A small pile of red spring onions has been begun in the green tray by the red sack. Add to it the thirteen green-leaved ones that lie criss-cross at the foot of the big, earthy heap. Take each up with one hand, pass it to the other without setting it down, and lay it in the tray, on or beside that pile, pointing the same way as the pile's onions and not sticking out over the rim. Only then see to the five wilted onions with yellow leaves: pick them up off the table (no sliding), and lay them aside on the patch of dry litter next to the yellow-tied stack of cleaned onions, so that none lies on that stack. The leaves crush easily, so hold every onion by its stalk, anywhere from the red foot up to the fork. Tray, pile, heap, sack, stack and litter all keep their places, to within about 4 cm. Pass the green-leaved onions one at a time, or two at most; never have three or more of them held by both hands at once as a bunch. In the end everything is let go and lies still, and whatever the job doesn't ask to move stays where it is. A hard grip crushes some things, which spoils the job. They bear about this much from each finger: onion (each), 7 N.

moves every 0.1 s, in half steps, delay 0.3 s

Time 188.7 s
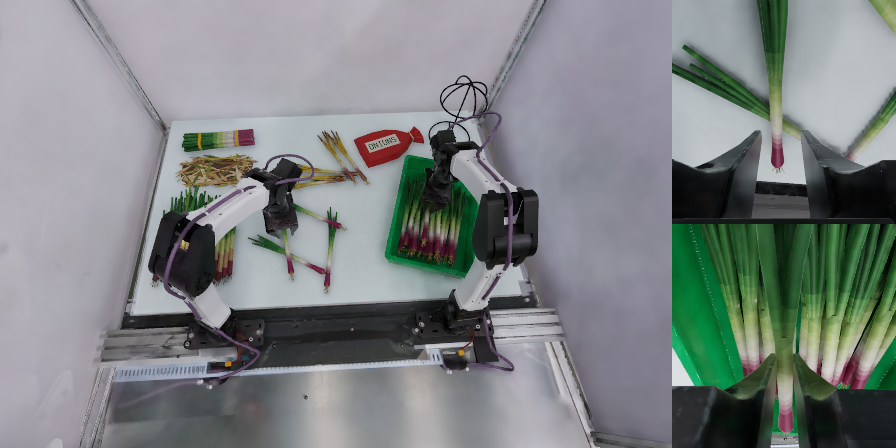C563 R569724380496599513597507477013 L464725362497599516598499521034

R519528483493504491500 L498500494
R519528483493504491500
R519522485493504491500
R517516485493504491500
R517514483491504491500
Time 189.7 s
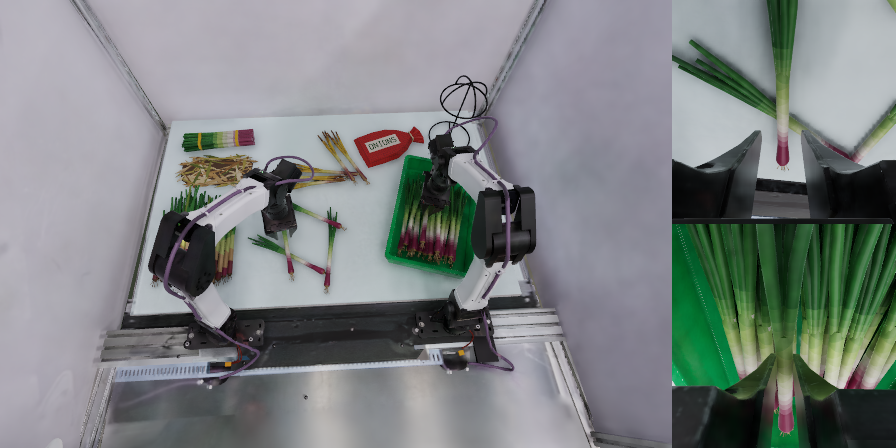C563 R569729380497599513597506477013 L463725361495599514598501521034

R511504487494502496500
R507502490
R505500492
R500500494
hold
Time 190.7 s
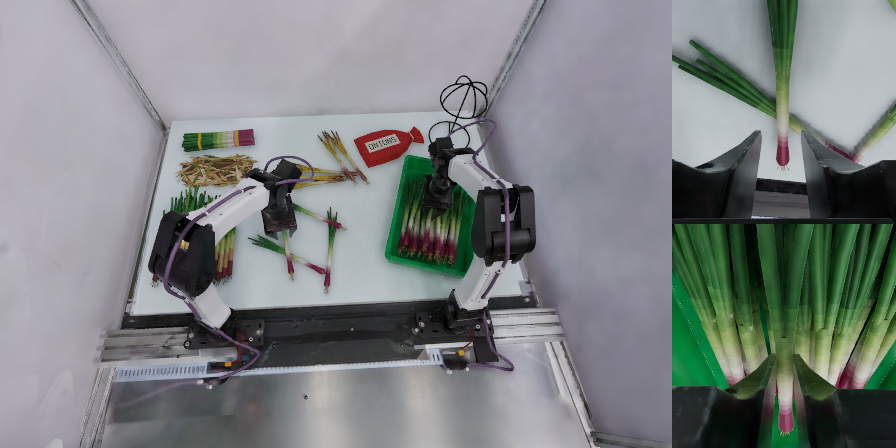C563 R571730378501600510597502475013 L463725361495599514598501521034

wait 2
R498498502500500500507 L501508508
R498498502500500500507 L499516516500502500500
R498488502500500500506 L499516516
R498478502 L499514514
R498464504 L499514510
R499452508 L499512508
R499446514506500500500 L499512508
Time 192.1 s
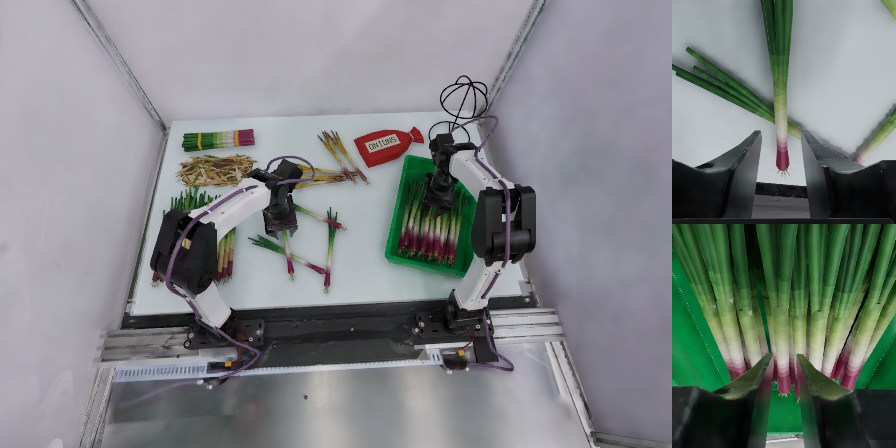C563 R572726377501600506597500475020 L463727362495599514598502519034

R499450516510500503500 L500496504
R497452514510500501500 L500496502
R497458514510500501500 L500496502
R497466512510500501500 L502496502
R497470512510500503500 L502496502
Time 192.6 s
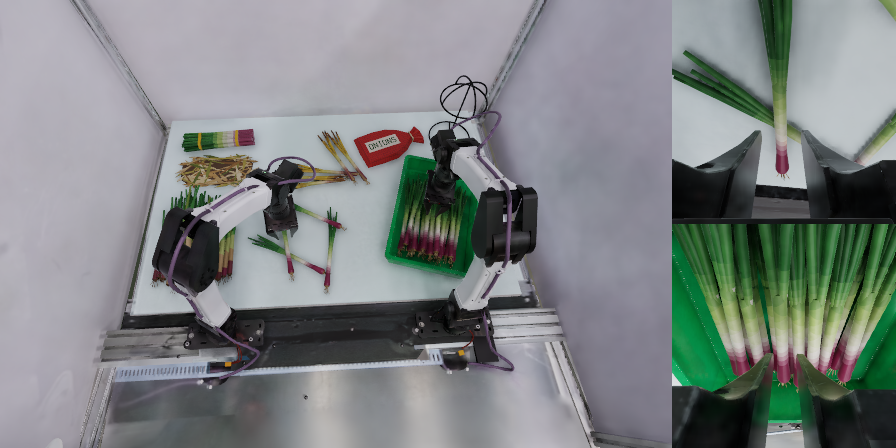C563 R572723377501600505597500475020 L463727362495599514598502519034

R497470514512500503500 L500496502
R497470514512500503500 L500496502
R497472514510500501500 L500496502
R497480512508500501500 L502496502
R498492506
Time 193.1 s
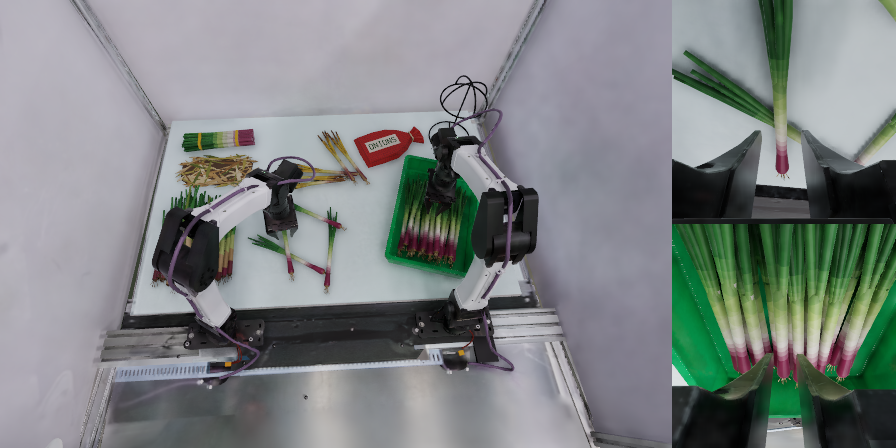C563 R572721377501600506597500475020 L463727362496599514598502520034

hold
R500506498
R500506498
R500506498
R500506498
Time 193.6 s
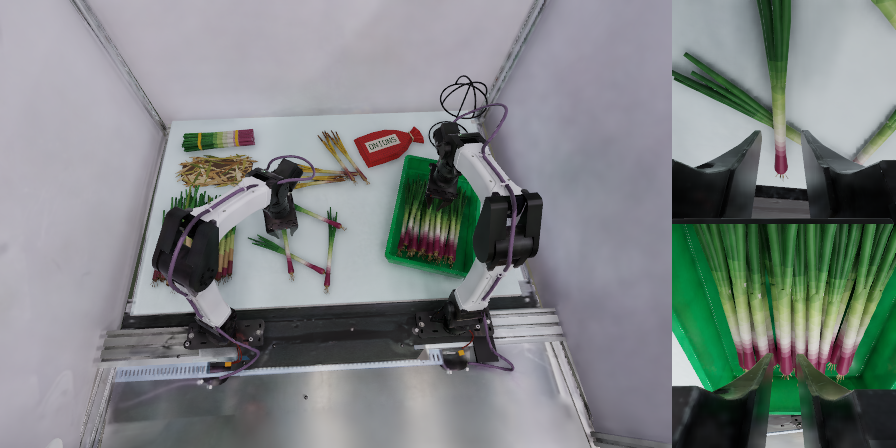C563 R571717378501599510597502475020 L463727362496599515598501520034

R500506498
R500506498
R500506498
R502506498
R502506498
R502504498
R500504498
R500504498
R500504498
R500504498
R500504498
R500504498
L498512502500500500490
L496526502500500500490
L498540502500500500493
L496550502
L496554500
L496546500
L498540502
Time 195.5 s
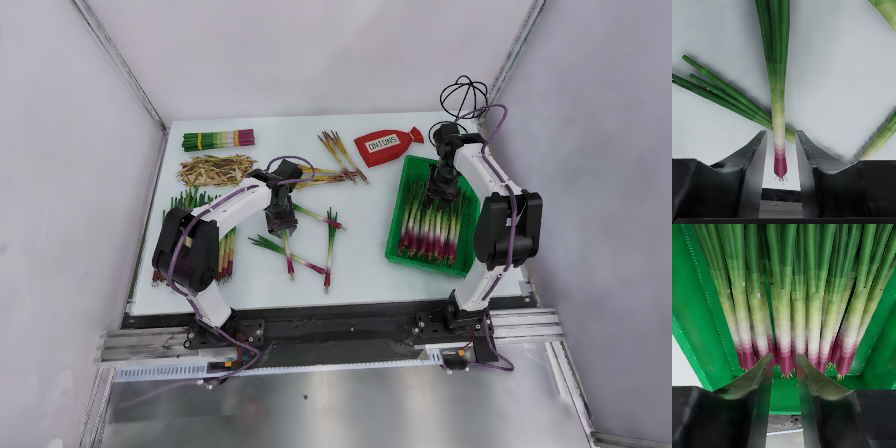C563 R571718378501599510597502474020 L463728363496599515598501520025

L498536502
L496534500
L494534498
L494532496
L494532498
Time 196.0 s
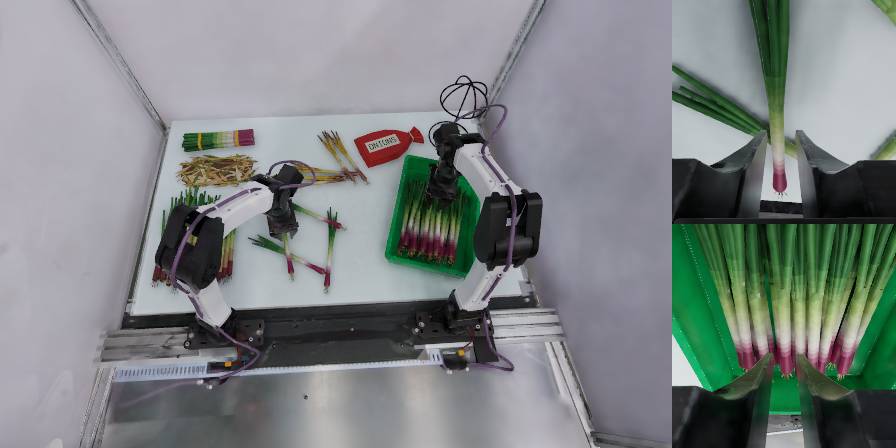C563 R571718378501599510597502474020 L463733363496599516598501520025

L494532496
L494532496
L494532496
L494528496
L494524494
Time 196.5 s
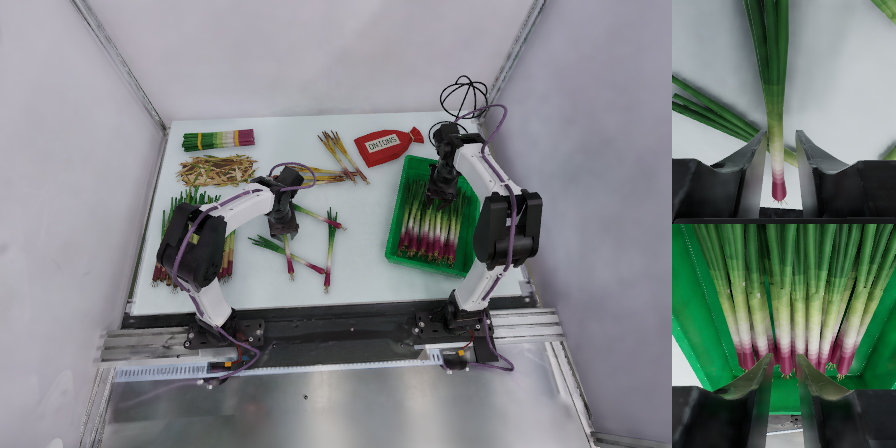C563 R571718378501600510597502474020 L463735363496599516598500520025

L492522493
L492520493
L494518494
L496512498
L498504500
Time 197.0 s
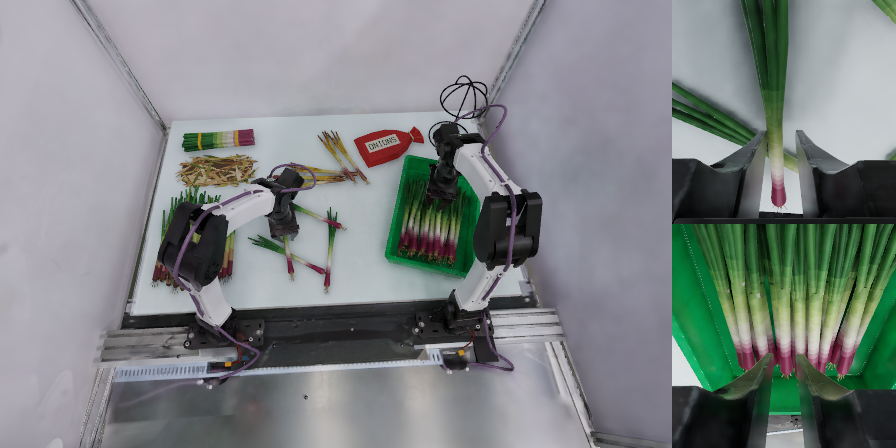C563 R571718378501600510597502474020 L463737363496599516598501520025

hold
hold
hold
hold
hold
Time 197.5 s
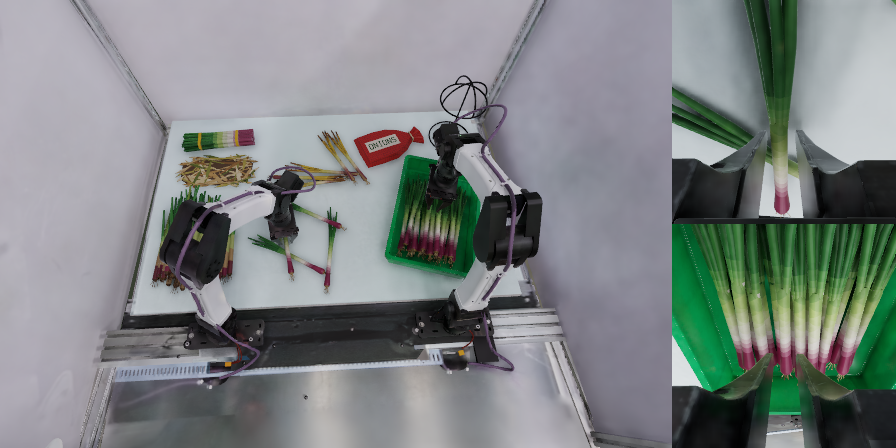C563 R571718378501600510597502474020 L463739363496599514598501520025

L500498500500500500487
L500498500500500500487
L500498500500500500490
hold
hold
hold
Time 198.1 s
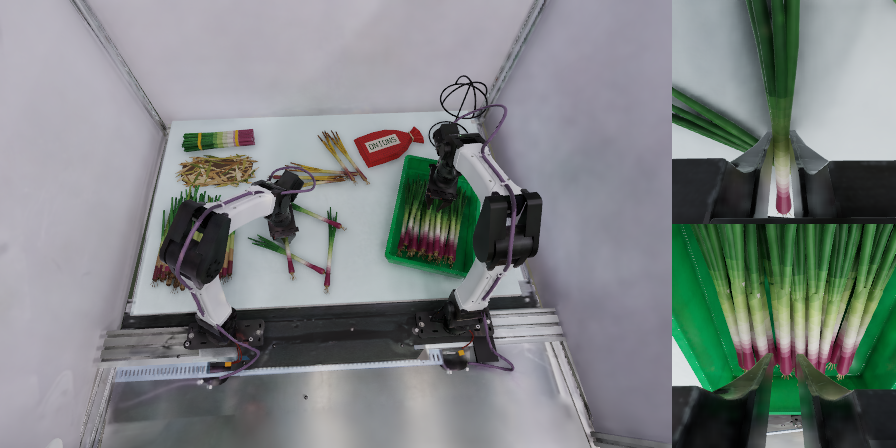C563 R571718378501600510597502474020 L463739363496599514598501520013

R492478499502498504523 L500488498
R484458497501498508523 L500478498
R462452491507494522516 L502458494
R441446486512492537500 L505436492
R421450481515488551500 L512410495507500488500
R409452476518486559500 L520392499511500479500
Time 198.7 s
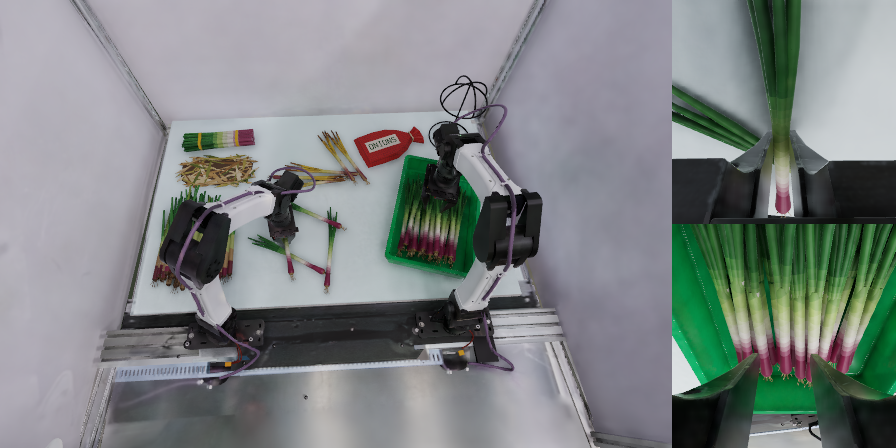C563 R571717378501600509597502474042 L462739362495599513598502520013

R403458476518484563500 L538396503512502465500
R399462481518482565500 L554406508513504455500
R397462485520482565500 L571432517514506447500
R397460487520482567500 L585448524514508443500
R395456487521482570500 L598458533516508439500
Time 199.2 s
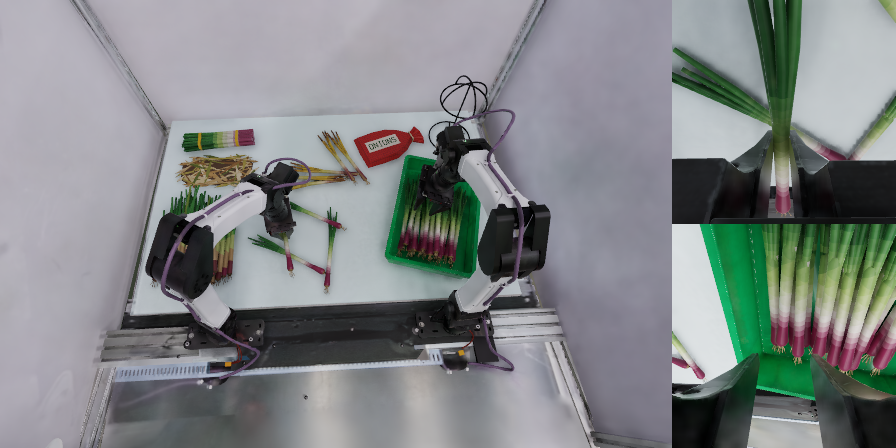C563 R561714374477596513594525478043 L464726361504598517598493519013

R394452489521482570500 L604464537516508437500
R394450489519482571500 L606464537516506435500
R394446489517482571500 L608462541516506433500
R397442487517482573500 L611460543516506433500
R399440487517482573500 L611460543517506431500
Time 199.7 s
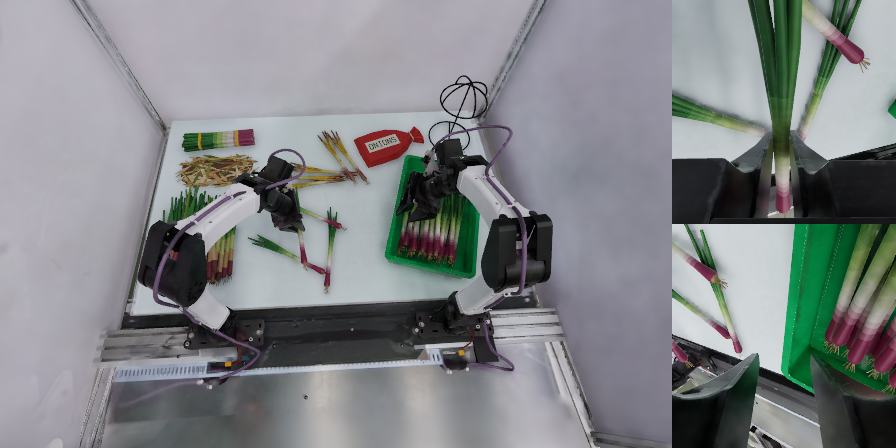C563 R547714369447583515582555486043 L477720364533592521592463514013

R399436485517482575500 L613464544515508431500
R401432485515482575500 L613466542513508431500
R426432493516484559500 L610462539512508433500
R450434501515488543500 L602456535512510439500
R472436506516490529500 L592454526512510445500
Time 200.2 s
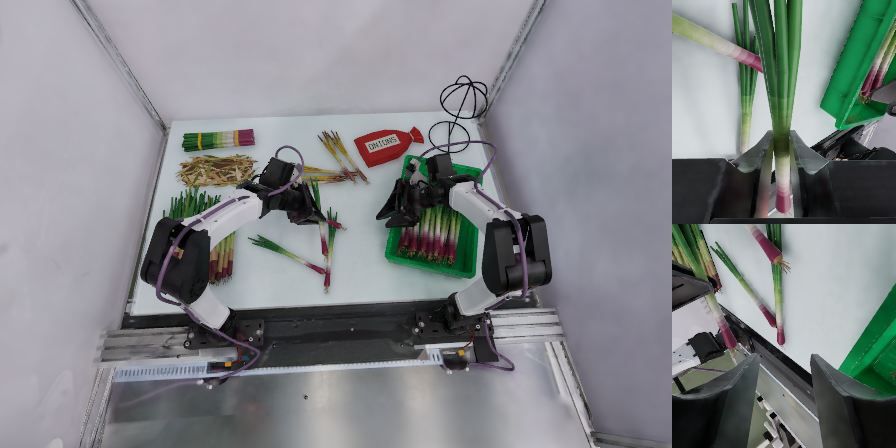C563 R532715365422561512560579491043 L492717370562574526574434509013

R482448503513492523500 L581454521511510457500
R486456495511490519500 L569460515510508467500
R488460493509490517500 L559464510508508474500
R491466491507492513500 L552466507507508480500
R494472494505494510500 L546468509507506482500
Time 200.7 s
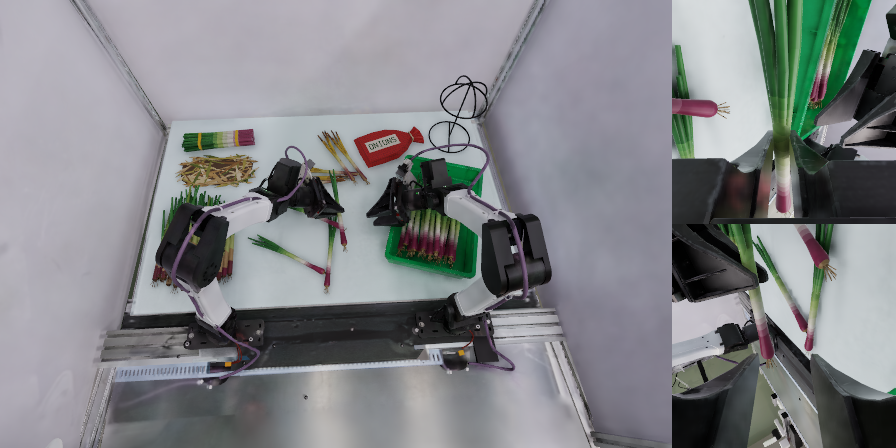C563 R525711366413547512547588495043 L505715376580554528554416507013

R496482496504496506500 L545466511507506484500
R498492498 L547462513509506483500
L547462513509506485500
L541464511509506485500
R500504502 L534466508509506487500
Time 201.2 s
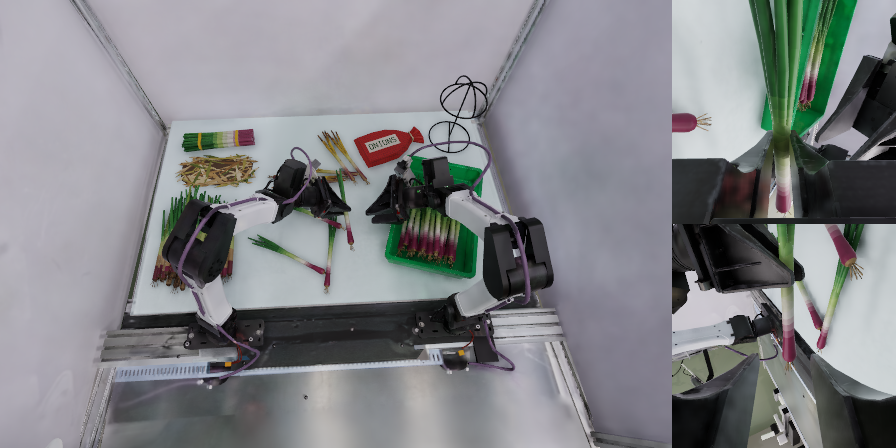C563 R524707365409540511541591500043 L509715376583549527550413507013

L530466506509506489500
R500504502 L528468506509506489500
L528468506509506489500
L528470504509506489500
L524472504507506490500
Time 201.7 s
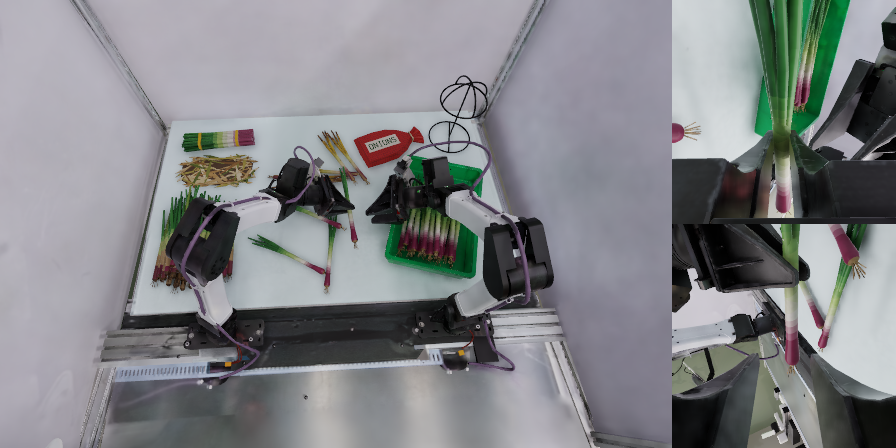C563 R523706365409540510540592500043 L511714377584548527548412506013

L516482501504504494500
L506490502
L500500500
L498504500
L498506500
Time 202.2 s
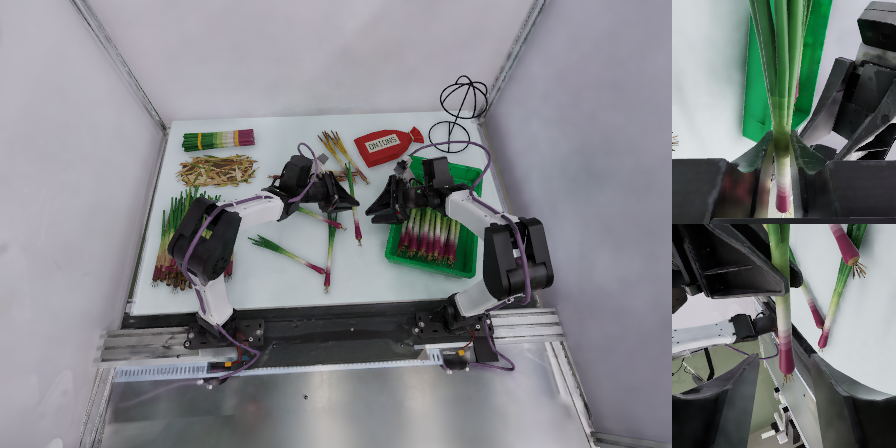C563 R523706365409540510540592500043 L515710378587543526544410502013

L498504500
L498504500
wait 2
R486506501502498498500
R472510500504494500500
R470510500504494500500
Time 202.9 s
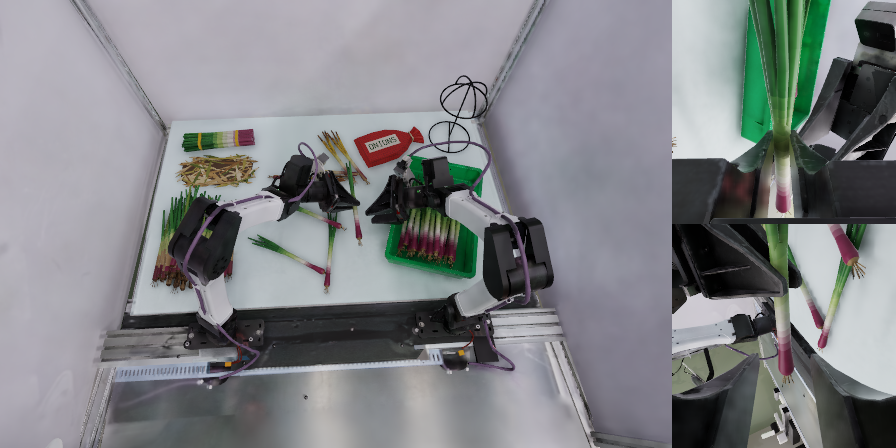C563 R523706365409540510541591500043 L515710378587542526544410502013

R472510504504496500500
R475508508
R477508509506500502500
R477508509506500502500
R482510507
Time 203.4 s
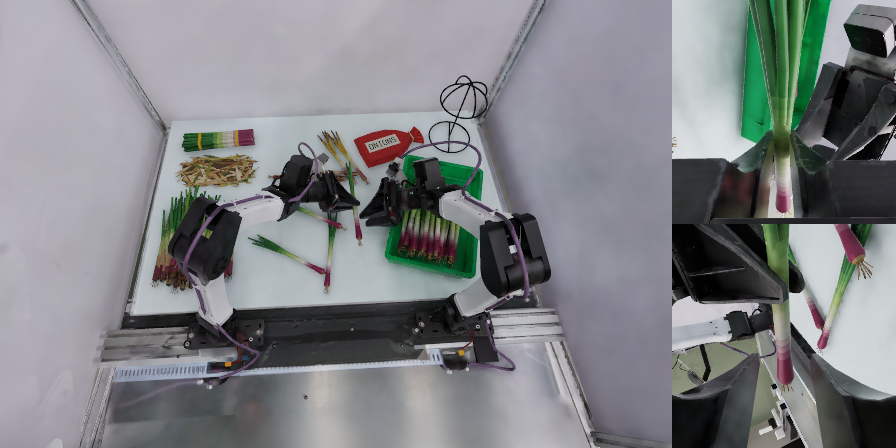C563 R519708364409541507542591502043 L515710378587542526544410502013

R484512505
R484514503
R486516501
R492516499
R496514498
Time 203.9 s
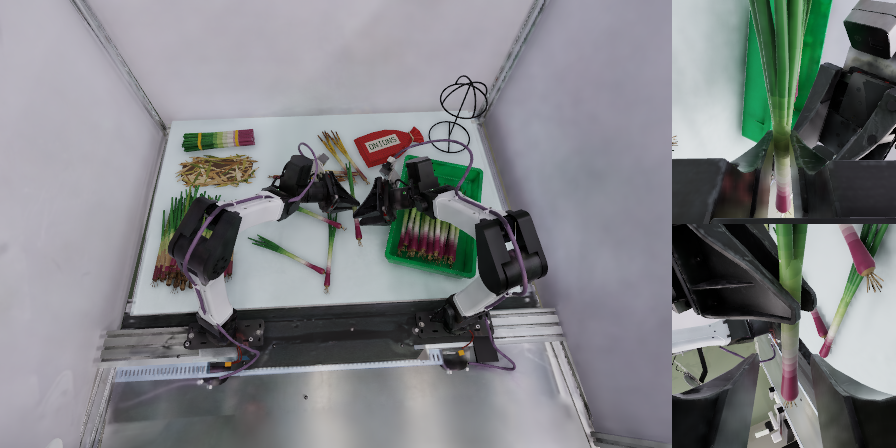C563 R515709364409541507541591504043 L515710378587543526544410502013

R500514498
R502514496
R502514496
R502514494
R502514496
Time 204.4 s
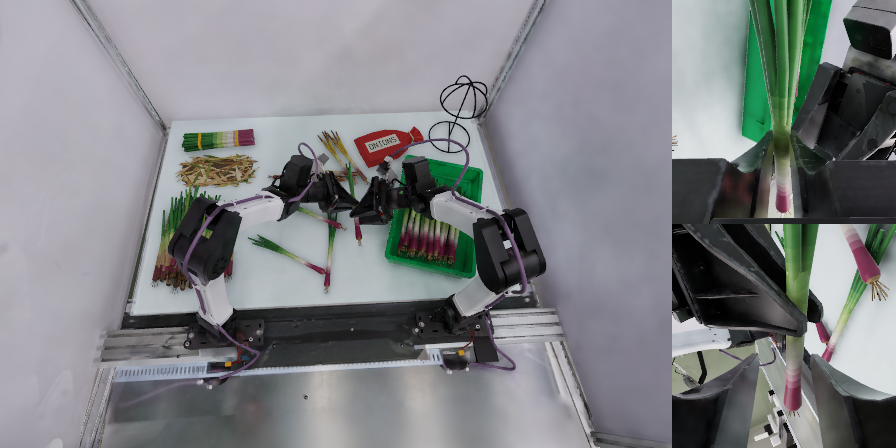C563 R513709365409540508541591505043 L515710378587543526544410502013

R502508498
hold
hold
hold
hold
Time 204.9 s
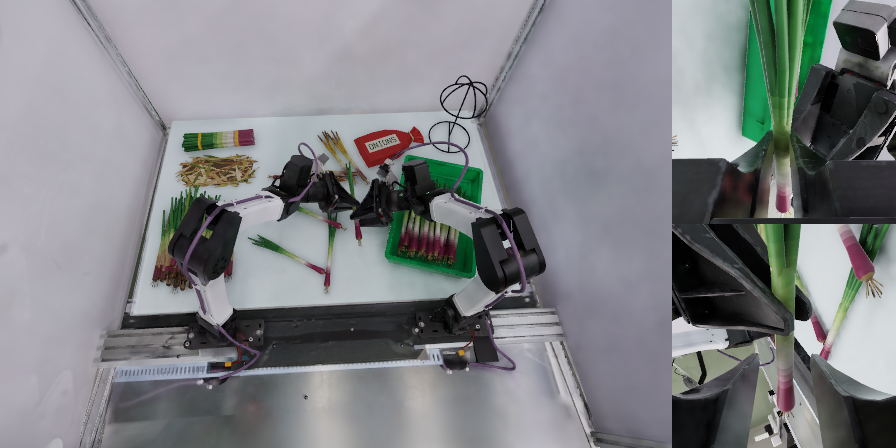C563 R513711364409540507541591504043 L515710378587543526544410502013

hold
R500500500500500500469
R500500500500500500469
R500500500500500500478
hold
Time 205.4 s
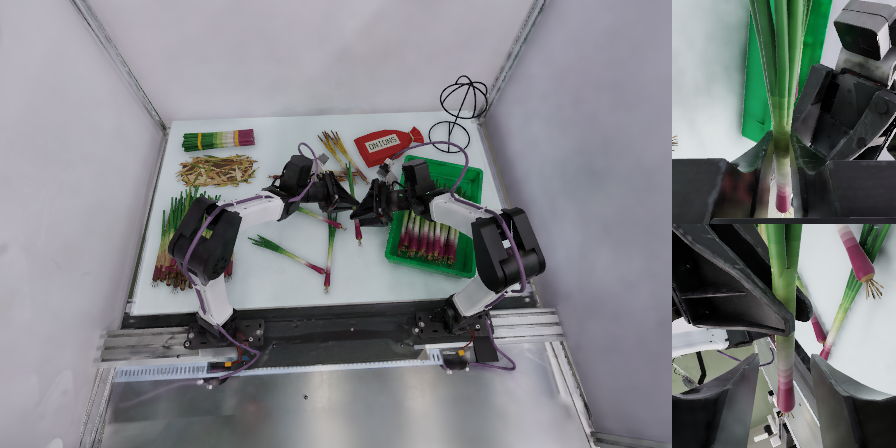C563 R513711365409540508541591504038 L515710378586543526544410502013

hold
hold
L500500500500500500521
L500500500500500500521
L500500500500500500517
hold
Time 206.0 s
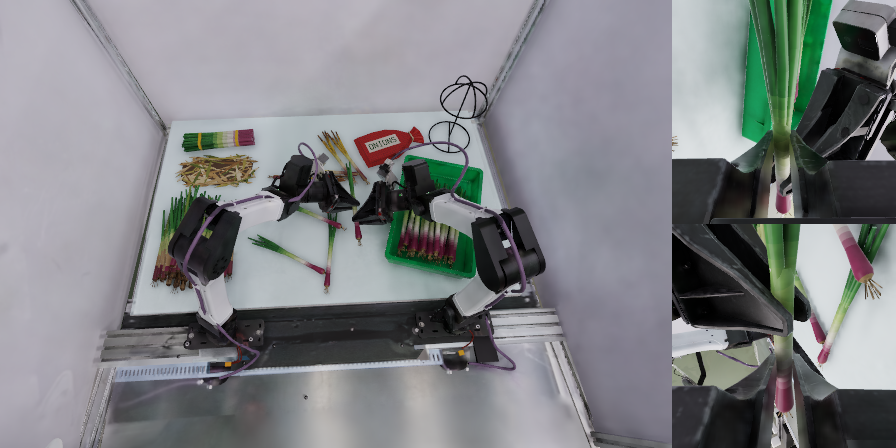C563 R513711365409541508541591504013 L515710378586543526544410502015

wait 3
L476490498
L452482499
R526498498500500498500 L442484498497488512500
R552500495500500494500 L440482496496478524500
R579500491501504482500 L446490492492472534500
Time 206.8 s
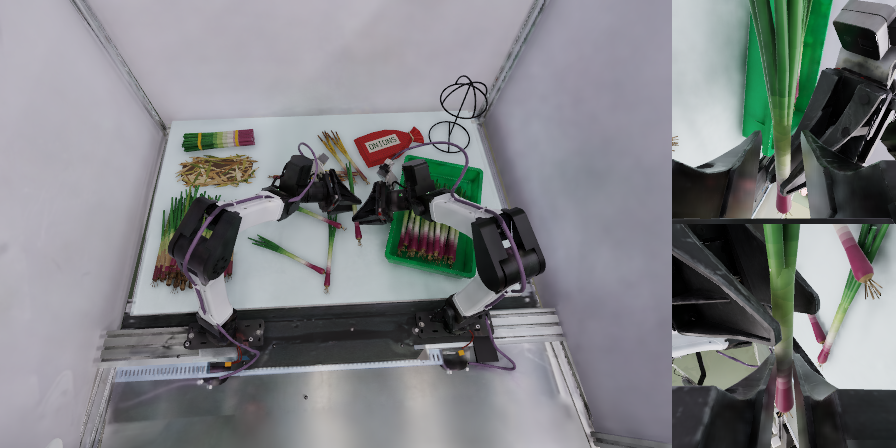C563 R513711365409541508541591504013 L514710378586543526544410502034

R597496486502506470500 L448504495489466539500
R571486483504502474500 L462514495488474533500
R571484485506502466500 L466516498488472533500
R579490485505504460500 L466510500486470535500
R571496489502504466500 L472502498490476527500
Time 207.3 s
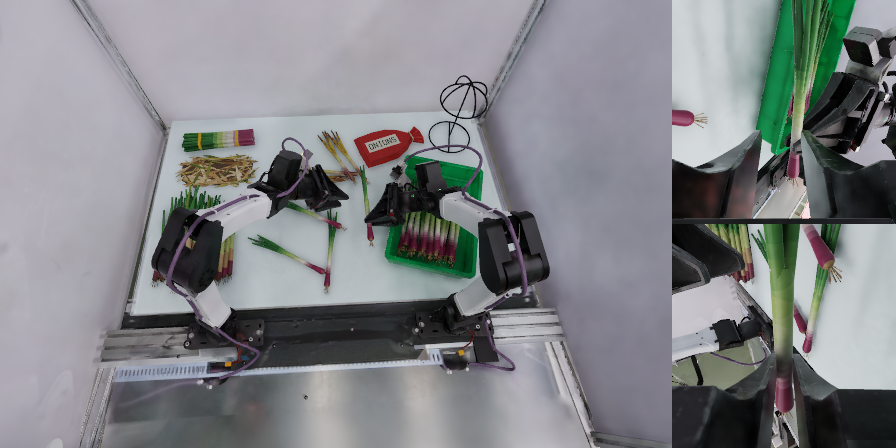C563 R524713365413548511548588499013 L504708380575555537555417511034

R581494487503506462500 L470496500488472527500
R587494486501506458500 L466498502486468529500
R571492487500504466500 L472496500488472523500
R581490487501506462500 L470498500486470525500
R587492484499506458500 L464510498480466529500
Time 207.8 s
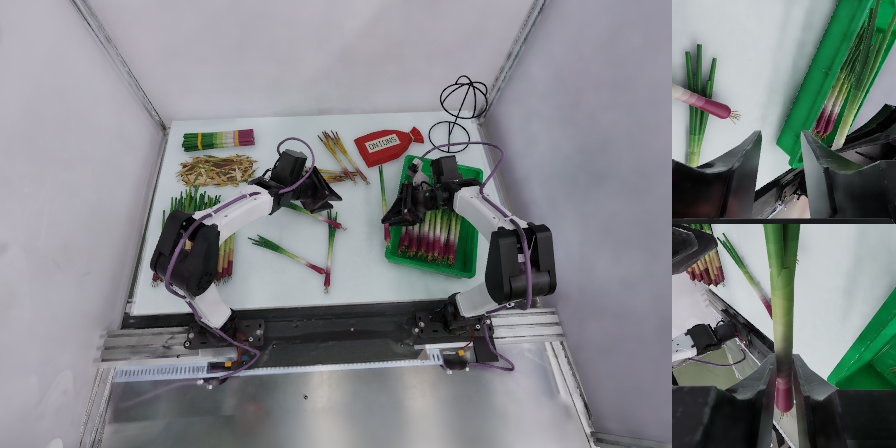C563 R535712364423562514562578498013 L499712381557570542568430524034

R573492485498504464500 L470508496482472523500
R583490485499504460500 L468514498478468527500
R589490482497504458500 L462530495472466530500
R575488483498504464500 L468534494474470526500
R583486481497504462500 L464534492472468528500
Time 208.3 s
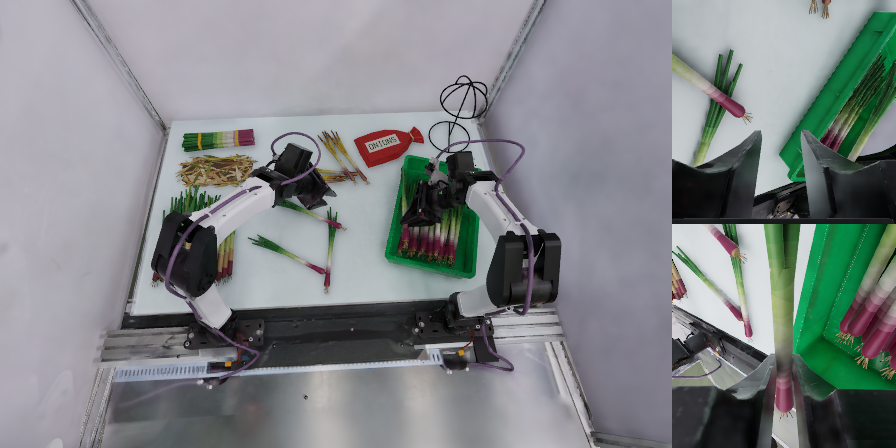C563 R549713363438576517576564493013 L495709383541579545572441538034

R590488480497504458500 L459534487470466530500
R575486483496504464500 L467526490474472524500
R585486482495504460500 L465530490472468526500
R592486480493504457500 L459536483468466530500
R577484481494504464500 L465530486472470526500
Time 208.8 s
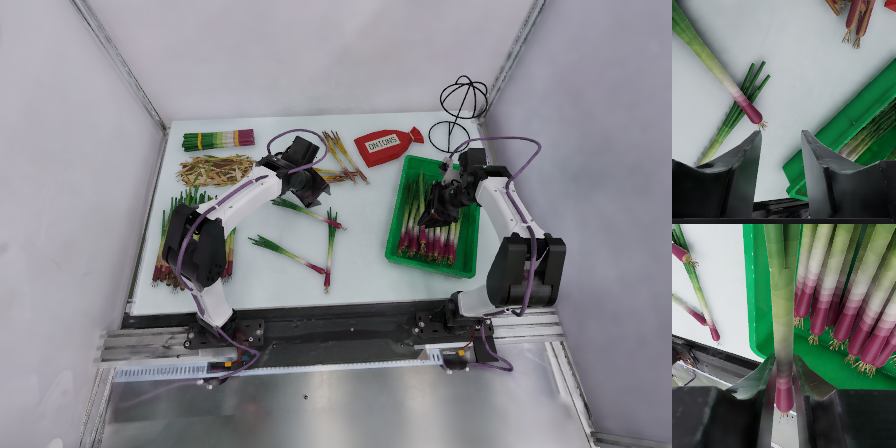C563 R562713362454587518587548487013 L490712385523589540571457555034

R587488482493506461500 L463534486470468528500
R592494478489506457500 L457538479466464530500
R578490479490504463500 L463530482470470524500
R581506481489504459500 L461536481466466526500
R581524481485504457500 L456540475462464528500
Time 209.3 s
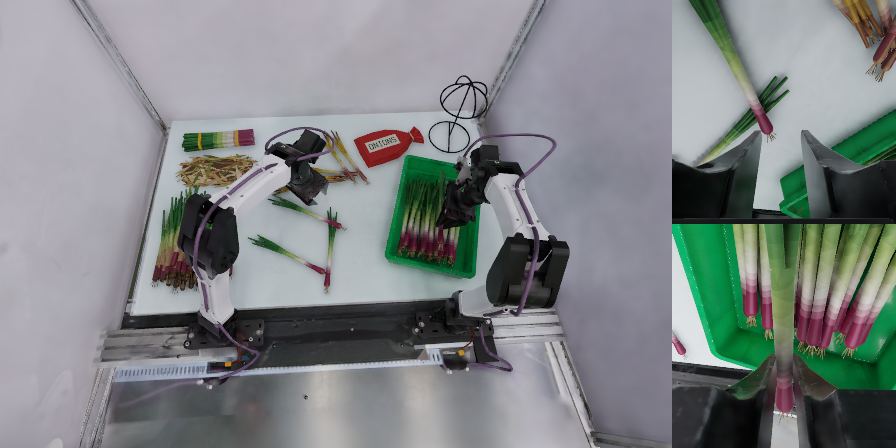C563 R574713362473595517594530482013 L486715386507595531566473570034

R567522482486504465500 L463530480468468524500
R555540482488504471500 L461544477473474520500
R539550483489500479500 L458550473477478518500
R533558484491500483500 L459550479481482517500
R529544490493500486500 L463546482483484515500
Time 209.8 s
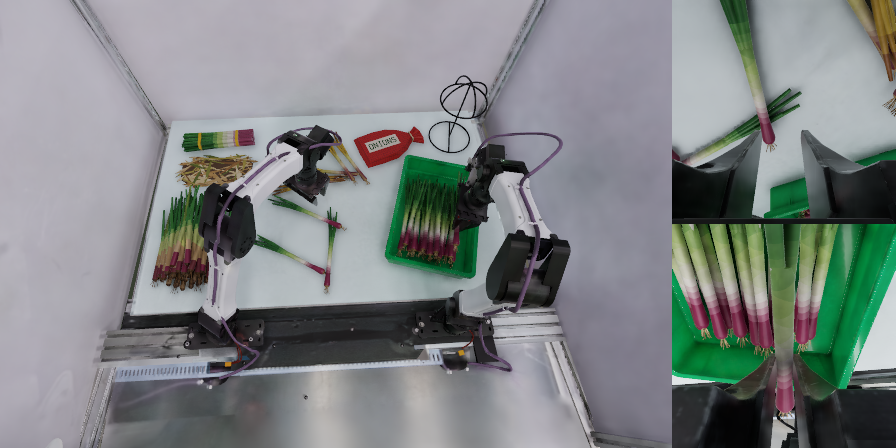C563 R585715361491599514597512477013 L485720387495598517557489581034

R524536496497500488500 L467540480485488515500
R520530495499498490500 L469528480487490513500
R518530493497498492500 L471522480489490511500
R517528491495498492500 L471522480489490511500
R517522491495498492500 L471522480489490511500
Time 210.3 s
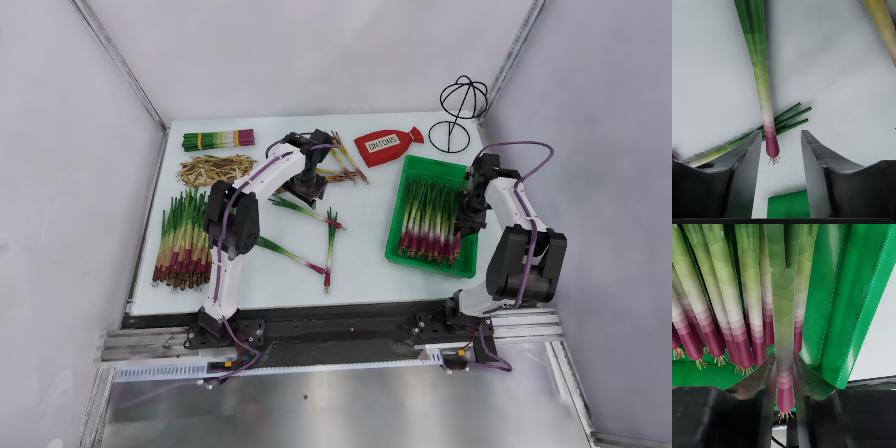C563 R588723360497599512597506476013 L483724387491599512553494584034

R517522491495498492500 L473520480489492511500
R515522489495498492500 L481514485491496509500
R515520487494498494500 L489508491496498506500
R515520487494498494500 L494504496
R515512487494498494500
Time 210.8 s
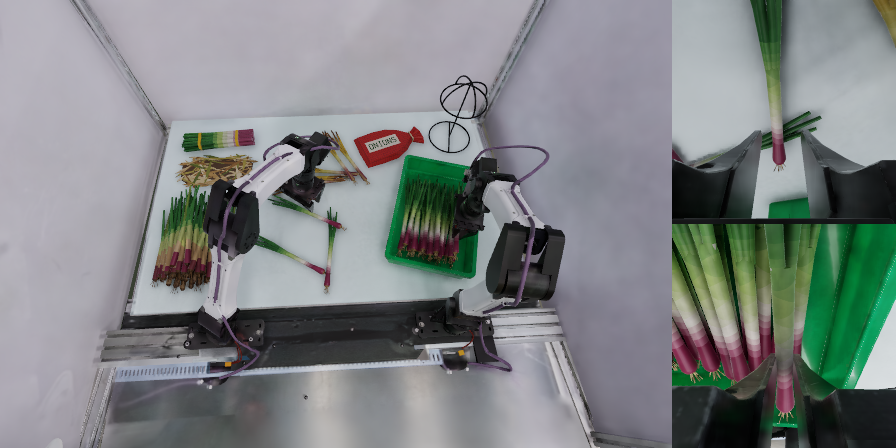C563 R588727360497599513597506476013 L481726385487599509551499586034

R515510487494500494500
R513506487492500493500 L502496502
R513506485492500493500 L502496502
R513506485492500493500 L504496502
R513504485492500493500 L502496502
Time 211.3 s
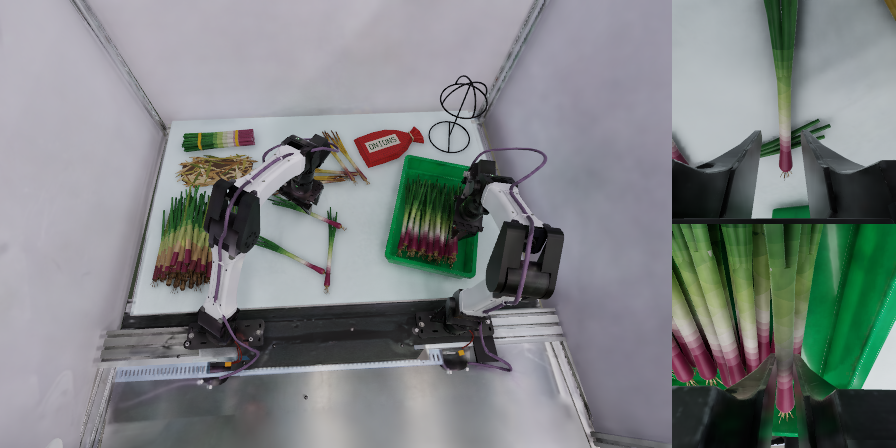C563 R588729360497599513597506476013 L479728384485599506550502587034

R513504485492500493500 L502496502
R509504487494498496500 L502496502
R505502486494498498500 L502496502
R501502488 L502496502
R501500492 L502496502
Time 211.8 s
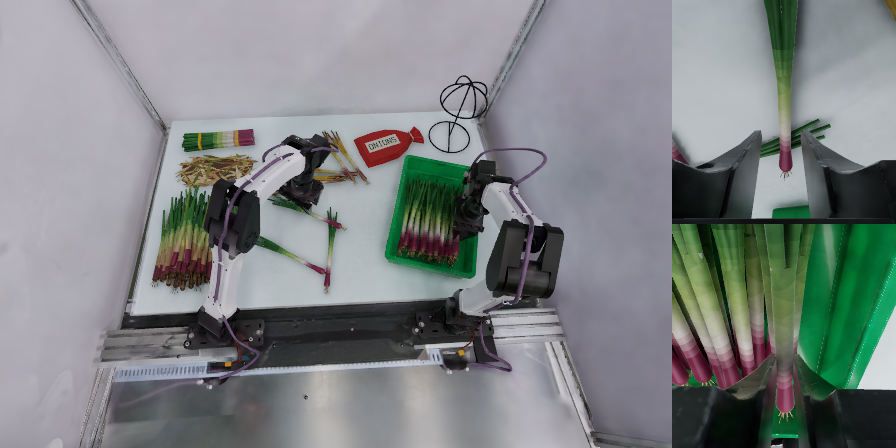C563 R589729360499599513597504476013 L479728384485599506550502587034

R498500494 L502496502
L502496500
L502496502
L502496502
L502496502
